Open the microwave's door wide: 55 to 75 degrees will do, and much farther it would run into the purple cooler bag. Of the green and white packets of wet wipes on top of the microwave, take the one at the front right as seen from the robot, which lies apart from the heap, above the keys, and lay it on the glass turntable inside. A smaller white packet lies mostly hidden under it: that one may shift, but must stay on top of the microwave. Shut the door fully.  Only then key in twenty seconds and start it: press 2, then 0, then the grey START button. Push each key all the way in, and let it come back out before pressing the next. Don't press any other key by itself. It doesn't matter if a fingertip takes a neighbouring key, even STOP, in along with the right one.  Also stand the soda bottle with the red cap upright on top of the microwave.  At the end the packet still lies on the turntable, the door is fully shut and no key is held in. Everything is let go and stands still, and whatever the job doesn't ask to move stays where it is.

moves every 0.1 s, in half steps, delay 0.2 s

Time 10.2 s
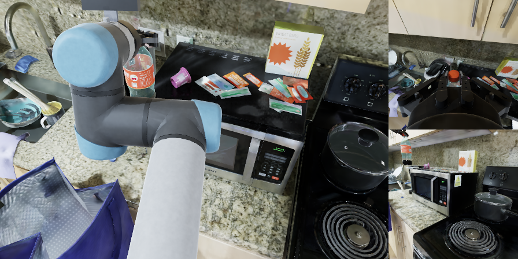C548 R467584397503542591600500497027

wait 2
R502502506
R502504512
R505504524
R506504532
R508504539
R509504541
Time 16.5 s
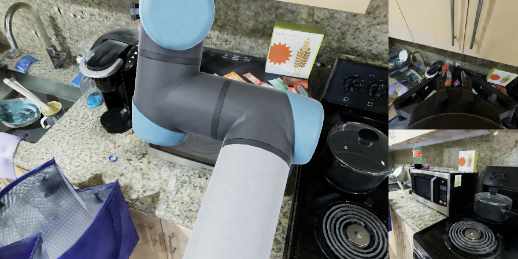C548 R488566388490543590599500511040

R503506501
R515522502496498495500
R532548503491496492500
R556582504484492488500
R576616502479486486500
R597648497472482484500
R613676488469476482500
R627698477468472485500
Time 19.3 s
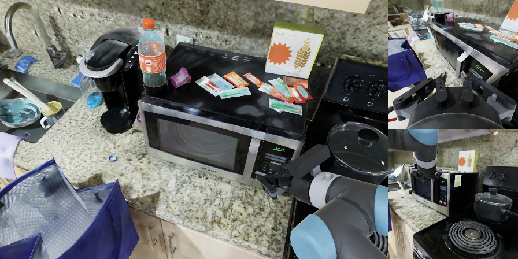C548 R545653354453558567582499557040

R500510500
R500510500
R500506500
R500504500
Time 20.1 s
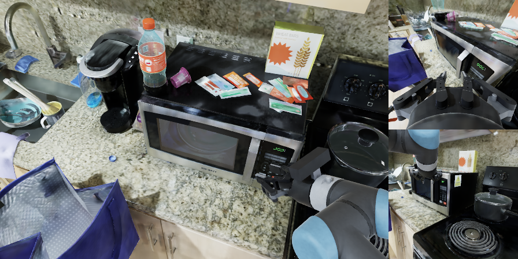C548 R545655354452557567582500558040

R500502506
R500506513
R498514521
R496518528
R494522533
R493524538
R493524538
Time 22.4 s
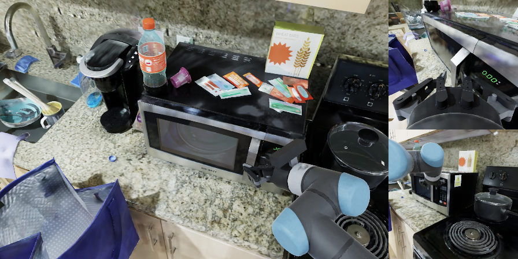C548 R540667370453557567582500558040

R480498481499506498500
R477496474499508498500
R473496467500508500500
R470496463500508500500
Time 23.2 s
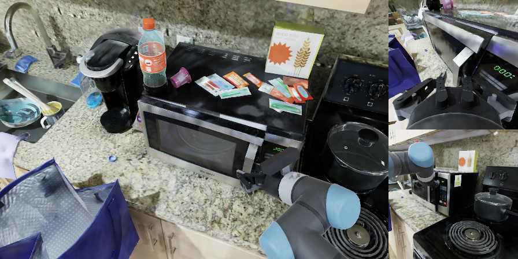C548 R535668364456557569585501553040

R471494461501510497500
R471494461501510497500
R472494463501510497500
R472494463502510499500
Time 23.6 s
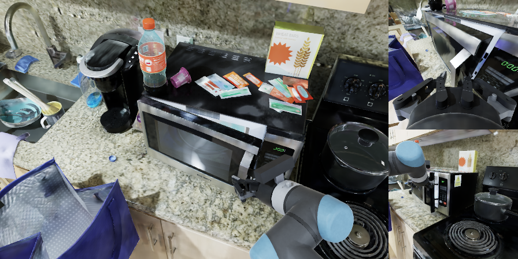C548 R532668359459557571587501550040

R470494463500510500500
R470494463500510500500
R470494465499510498500
R470494465501510497500
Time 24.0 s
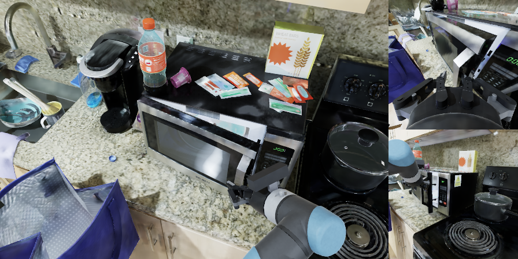C548 R528668355462557573589501546040

R468494466501512497500
R468494464501512497500
R468496466501510497500
R468496466499510498500
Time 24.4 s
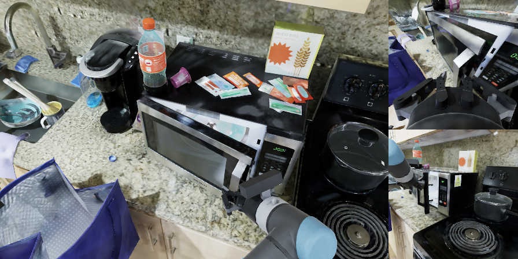C548 R524668351465557574591500542040

R467496466500510500500
R467496466500510500500
R467496468502510499500
R465496469501510497500
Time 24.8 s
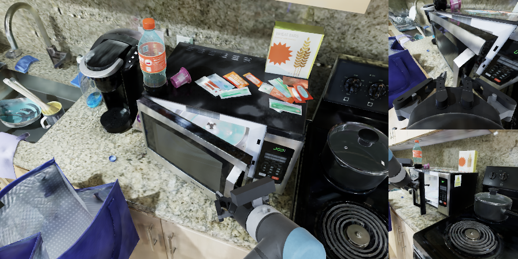C548 R520668347468558575592501539040

R465496469501510497500
R463496470501512497500
R464496471501510497500
R462496472500510500500
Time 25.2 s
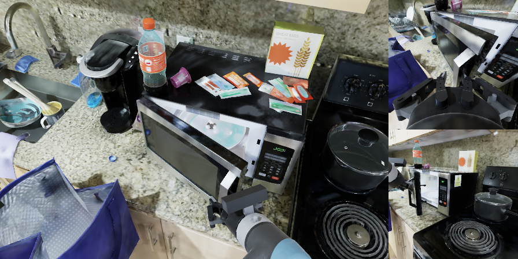C548 R516668343472557577594500535040

R460496473500510500500
R460496473500510500500
R460496473501510497500
R461496475501512497500
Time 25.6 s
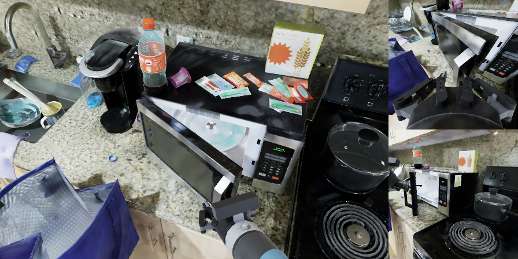C548 R512668340475557578595500530040

R459496475501512497500
R457496476501514497500
R459496477500514500500
R457496478500514500500
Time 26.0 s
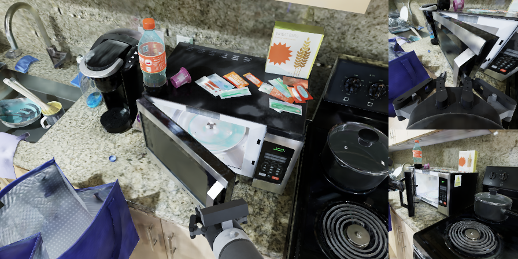C548 R507668337479557579597500526040

R457496478500514500500
R456496478502514499500
R458496480501514497500
R456496480501514497500
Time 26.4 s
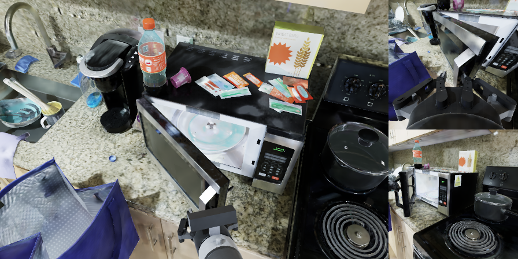C548 R502668334484558580598500520040

R456496480501514497500
R456496480502516499500
R456496480502516499500
R457496482502516499500
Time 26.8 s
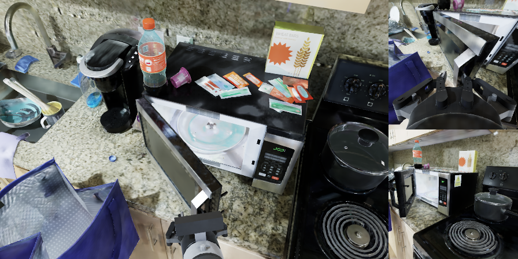C548 R497668331489558581599500514040

R455496483502516499500
R455496483502514499500
R455496485502514499500
R455496485500514500500
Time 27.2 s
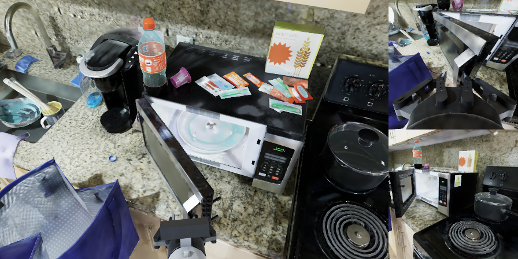C548 R492668329494557582600500507040

R453496485499514498500
R453496485499516498500
R454496487501514497500
R454494487502516499500
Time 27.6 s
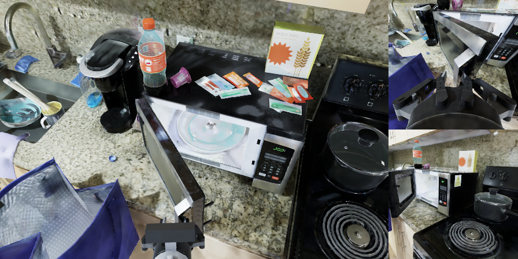C548 R487668328499558582600500501040

R454494487502516499500
R453496490502516499500
R455496489502514499500
R453498491502514499500
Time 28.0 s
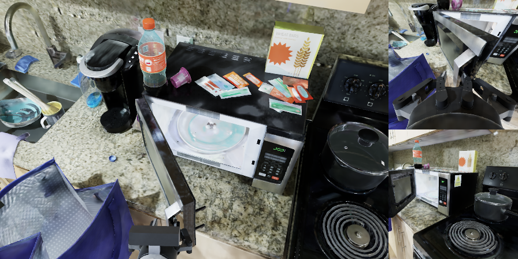C548 R481667326505558582600499495040

R453496491502514499500
R451496492502516499500
R454494493502514499500
R455494495502516499500
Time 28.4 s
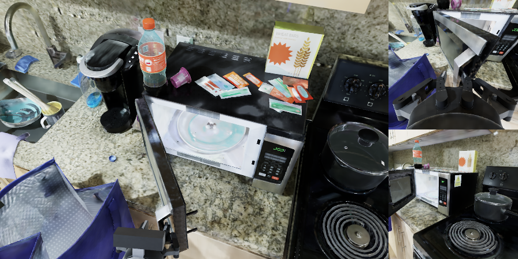C548 R476668325510558581599499489040

R453494496502516499500
R453494498502516499500
R453494498502514499500
R453492498502514499500
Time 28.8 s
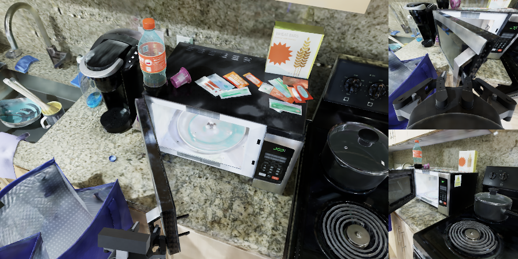C548 R471668324515558580598499482040

R451492498502514499500
R452492500502516499500
R452492500503514501500
R454494502503514501500
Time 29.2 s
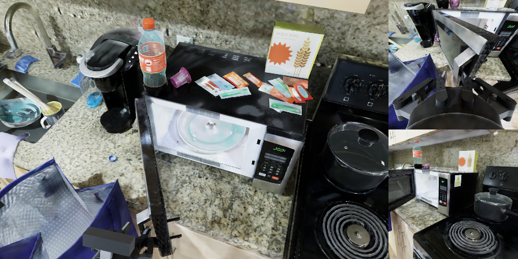C548 R465668323520558579597499476040

R456494501503514501500
R463494503502512499500
R471494503502510499500
R477484488502506499500
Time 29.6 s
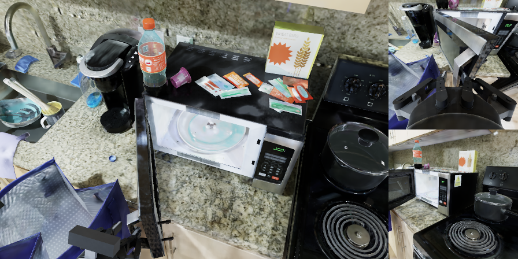C548 R460668323525558578596499471040

R481474472
R483450457
R483428447
R489396451501502502500
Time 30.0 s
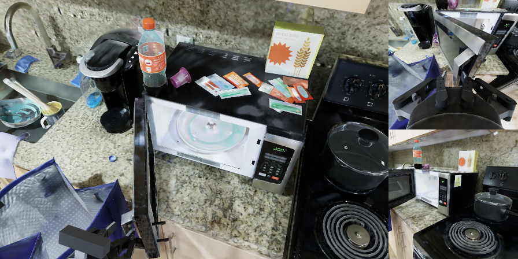C548 R457667322527557577595499468040

R493370458501506502500
R507356477499518503508
R522350491497528503508
R537352505495540504514
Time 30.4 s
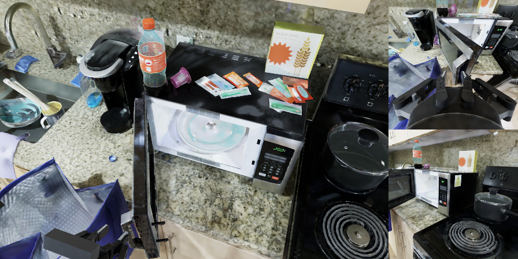C548 R456655316528558577594499467040

R547358515495548506514
R545380517495544506514
R538402515497538505509
R526432511499526503507
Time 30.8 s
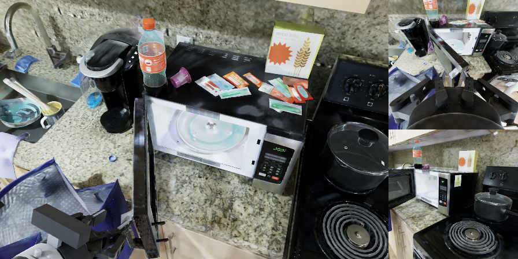C548 R461638317539560569587499451050

R517456507499516503500
R509474503500508500500
R505484503
R503490501
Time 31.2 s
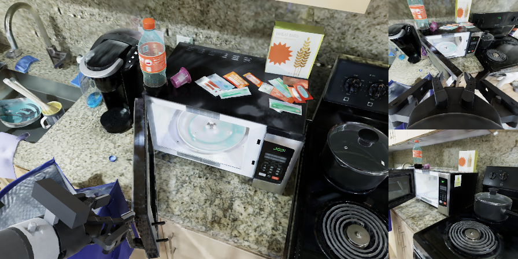C548 R464631319545562564582500443057

R501492502
R500494500
R500496500
hold
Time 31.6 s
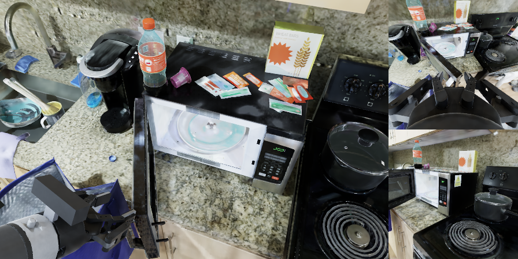C548 R464630319546562564582500442057

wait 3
R501498504500502500500
R505492517499506503500
R514480538499512503500
R524468564497520503500
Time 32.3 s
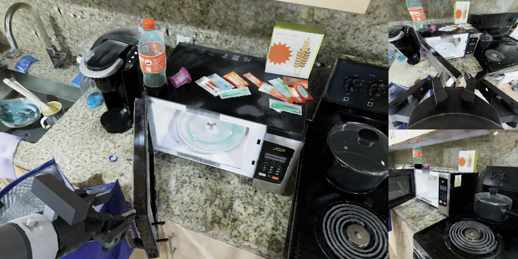C548 R464630319546561564581500442057

R537456591497528505500
R551448618495536506500
R567442642495544506500
R585442664495550506500
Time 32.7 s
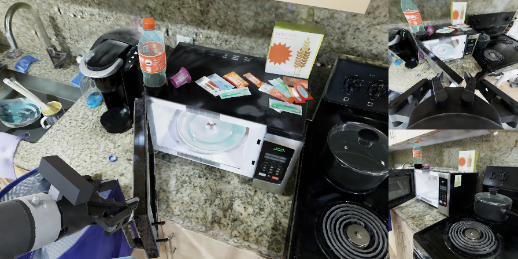C548 R467625327550563559576501435057

R603444682495556506500
R621452693495560506500
R641462699495564506500
R658476700495566506500
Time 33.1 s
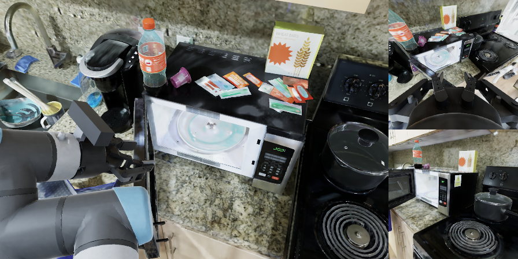C548 R477618347560565546560501420057

R629488653497552503500
R640500647499552503500
R653514643498554501500
R675526645498558501500
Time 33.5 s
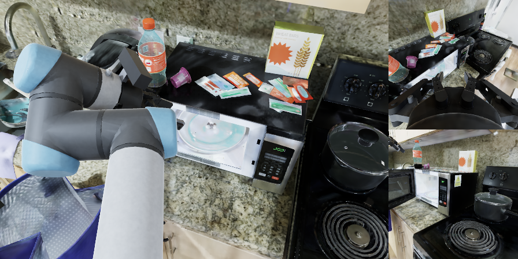C548 R493614369568567529539501408057

R695538643497562499500
R704552631499562496500
R705562614499560496500
R699568595498556494500
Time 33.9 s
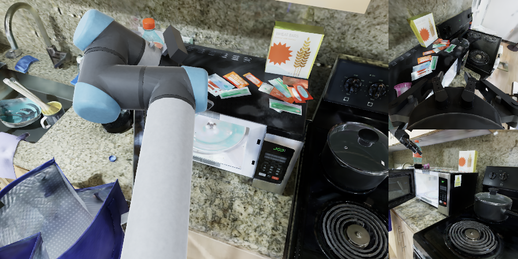C548 R514617386573567512516500401057

R686572574498550494500
R670572556498544494500
R647566540499538496500
R620558528499530496500
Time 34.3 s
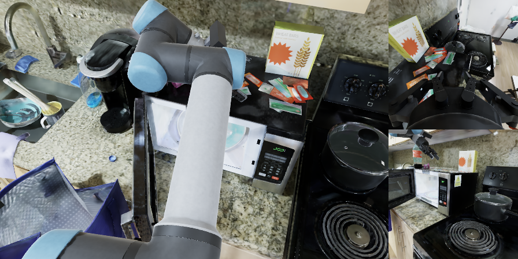C548 R537624398575566495493500400057

R587544517499522498500
R557532509499514498500
R533520504497508499500
R520514502
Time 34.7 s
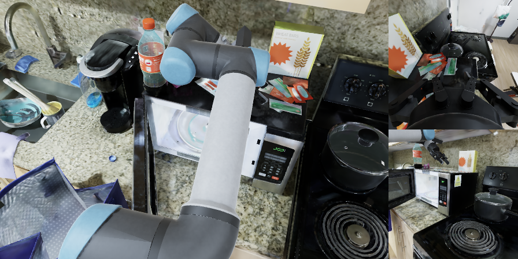C548 R550630401575565486481500402057

R511510501
R506508500
R506506500
R504506501
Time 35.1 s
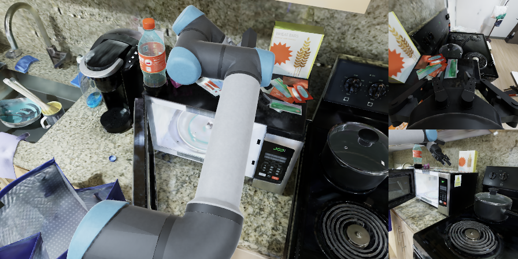C548 R552631401575564485480500402057

R503504501
hold
hold
hold
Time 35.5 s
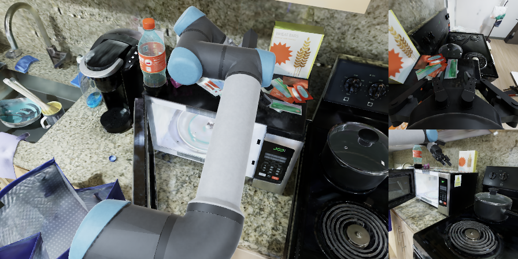C548 R553632401575564484480499402057

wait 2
R513512500
R534538502502504499500
R547550502
R540544502
R530532501
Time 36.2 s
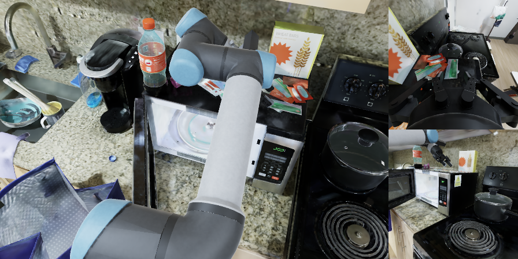C548 R555635402575564483479500402057

R517520501
R509510501
R504506501
hold
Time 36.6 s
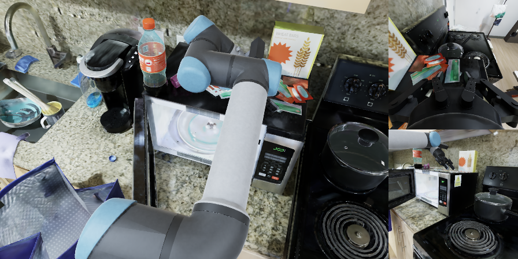C548 R558638402575564483478500403057

hold
R496498499
R496498499
R496498499
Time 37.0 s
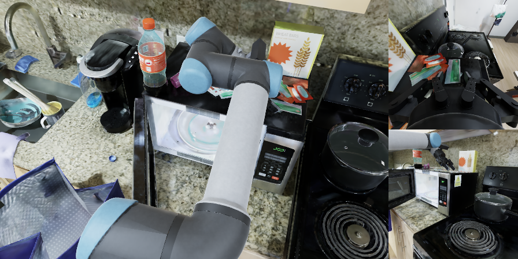C548 R559639402575564483478500402057

R496498499
R496498499
R498496501
hold
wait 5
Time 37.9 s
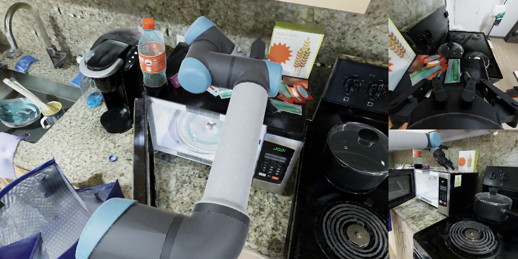C548 R558638402575564483478500402057

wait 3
R500504500
R500504500
R500506500
R500506500
R500506500
R500504500
R500504500
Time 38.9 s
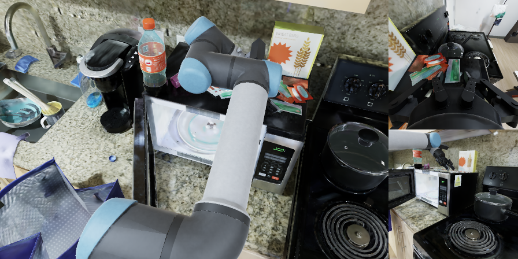C548 R558639402575564483478500402057

hold
R500504500
hold
R500504500
hold
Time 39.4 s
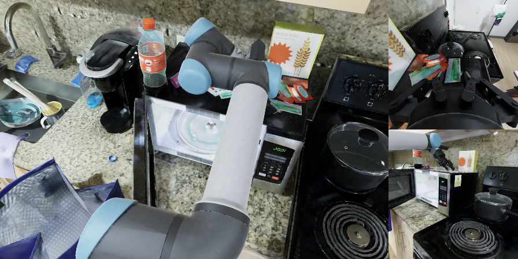C548 R558640402575564483478500402057

hold
R499502498
R500500500
hold
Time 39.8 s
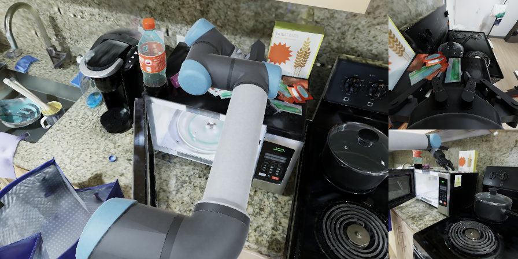C548 R559640402575564483478500402057

R500498500
R497496499
hold
R499496498500500500460
R500496500500500500460
R500496500500500500460
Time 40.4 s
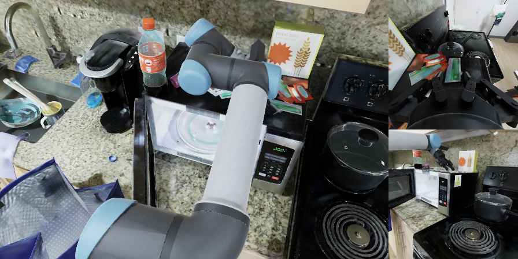C548 R558640402575564483478500403057

hold
R500498500500500500460
R495496497500500500463
R495494497500500500469
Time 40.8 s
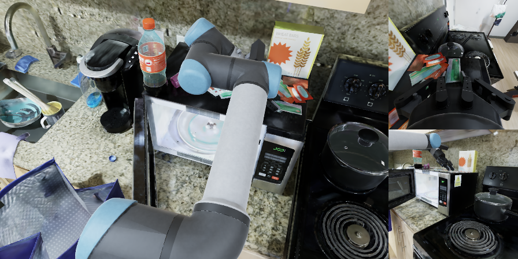C548 R558639402575564483478500403031

R495494497500500500469
R495494497500500500469
R497494499
R497494499
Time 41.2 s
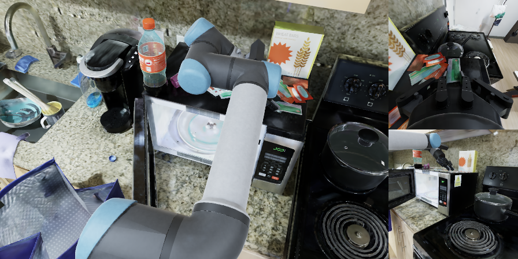C548 R558639402575564483478500403031

R497494499
R497496499
R497490490
R497484484
R478464457500490500490
R460448433500480500490
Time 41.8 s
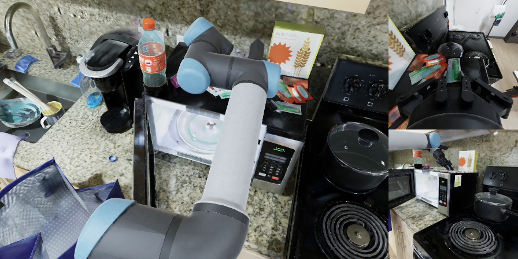C548 R558639401575564483478500403031

R440428408501464497490
R426416389501450496490
R416408377501442496490
R434430401501452496490
